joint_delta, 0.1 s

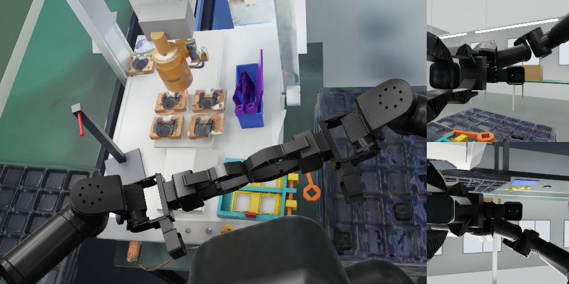R joints -61 -59 79 -96 41 -48 -27, 365 -44 178, 0 100 0, -1 0 100, 50. L joints -74 53 -97 -100 -34 -36 26, 367 -24 175, 0 -100 0, 0 0 -100, 37. Camera -1 -9 967, 50 3 -86, -25 -95 -18

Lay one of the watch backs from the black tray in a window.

R500502500500499499503499 L499498501502499500499463
